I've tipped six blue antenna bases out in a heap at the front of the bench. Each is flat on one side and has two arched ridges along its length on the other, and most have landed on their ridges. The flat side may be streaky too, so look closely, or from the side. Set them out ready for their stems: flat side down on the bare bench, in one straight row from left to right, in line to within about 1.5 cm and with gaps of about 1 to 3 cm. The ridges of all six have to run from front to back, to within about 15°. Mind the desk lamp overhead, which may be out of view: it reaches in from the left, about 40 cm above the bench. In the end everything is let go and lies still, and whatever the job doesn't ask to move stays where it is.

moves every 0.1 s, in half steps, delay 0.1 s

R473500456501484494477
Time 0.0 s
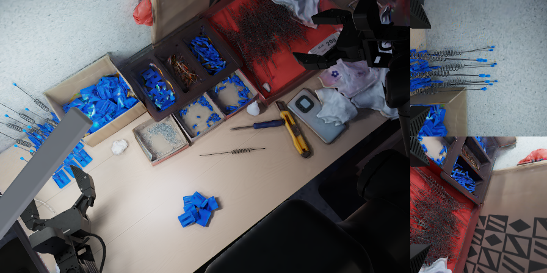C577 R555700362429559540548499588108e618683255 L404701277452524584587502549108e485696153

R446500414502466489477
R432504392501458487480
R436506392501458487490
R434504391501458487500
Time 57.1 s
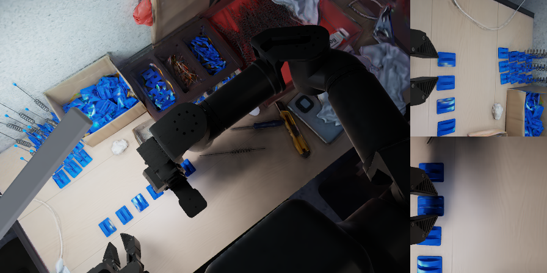C577 R474732274500600500421500439030e549650319 L444720233463578551580499561030e475664116

R561464546 L504506463e499440474
R578466553 L505506484e480472490
R586470558 L502504497
R585470557 L502504497
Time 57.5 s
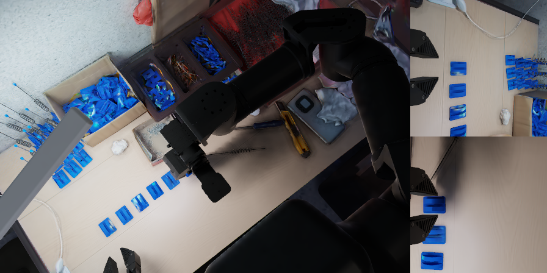C577 R488726282500600500421500439030e563646324 L444721226462578550579500561030e476652110

R564476545 L500504496
R543480533 L499504497e482490499
R519488516 Le480492498
R502494508
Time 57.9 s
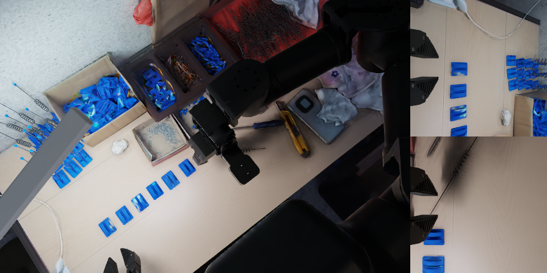C577 R500722290500600500421500439030e577641326 L444721226462578549579500561030e475651110

R496496502
R496496502
hold
hold
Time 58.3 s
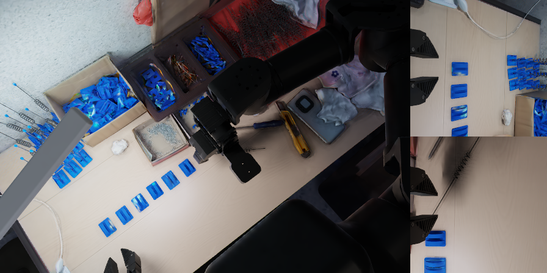C577 R500722290500600500421500439030e578641326 L444721226463579549579500561030e474651110

hold
hold
hold
hold
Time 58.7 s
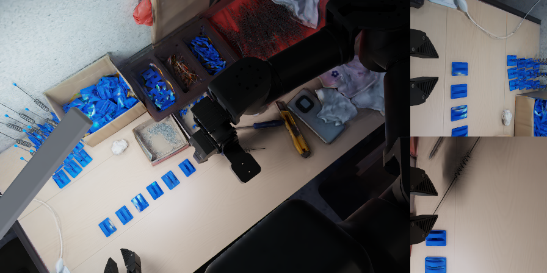C577 R500722290500600500421500439030e578641326 L444721226463579549579500561030e474651110

hold
hold
hold
hold
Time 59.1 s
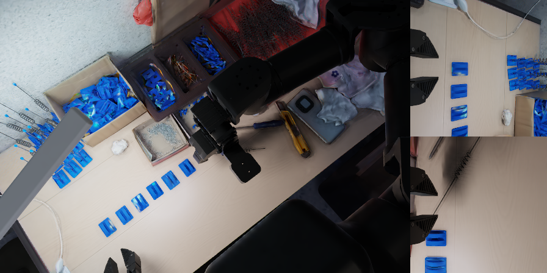C577 R500722290500600500421500439030e578641326 L444721226463579549579500561030e474651109

hold
hold
hold
hold
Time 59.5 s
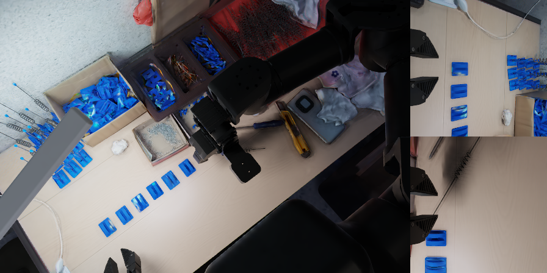C577 R500722290500600500421500439030e578641326 L444721226463579549579500561030e474651110

done
